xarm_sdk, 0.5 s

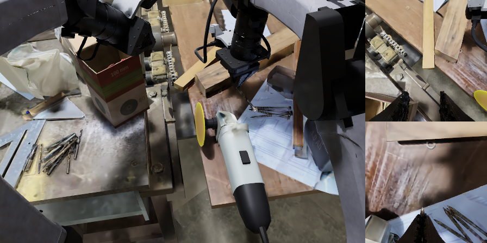R 444 -38 80, 1 10 -100, 59 -80 -7, 4. L 421 156 210, 61 -35 -71, -54 -84 -6, 30. Camera -83 0 567, 63 12 -77, 11 -99 -6
right.set_servo_cartesian([444.0, -37.7, 80.4, -175.8, -3.7, 35.9])
right.set_gripper_position(37)
left.set_servo_cartesian([421.2, 155.5, 210.4, -175.3, -44.8, -36.2])
left.set_gripper_position(273)

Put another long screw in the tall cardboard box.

right.set_servo_cartesian([457.9, -19.7, 135.1, -162.3, -4.4, -2.4])
right.set_gripper_position(0)
left.set_servo_cartesian([415.0, 81.3, 225.6, -171.2, -71.2, -39.7])
left.set_gripper_position(282)
